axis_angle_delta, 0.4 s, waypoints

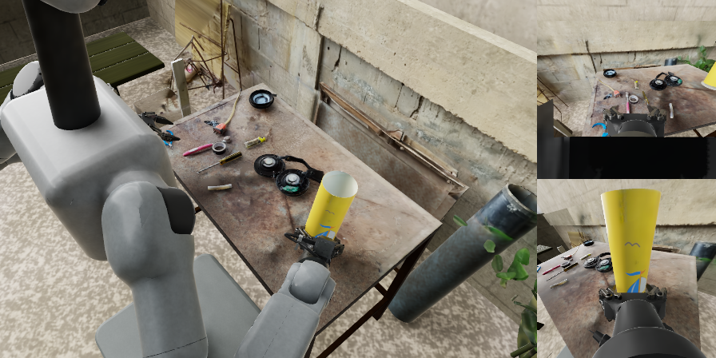R 402 -253 74, 67 47 -57, 49 -86 -13, 89. L 295 328 134, 78 -23 -58, -28 -96 0, 89. Camera -75 -571 926, 44 50 -75, 75 -66 0

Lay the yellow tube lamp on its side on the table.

right position: 0.0 0.0 -0.1; rotation: -0.13 0.29 -0.95 0.4; gripper: 7.8
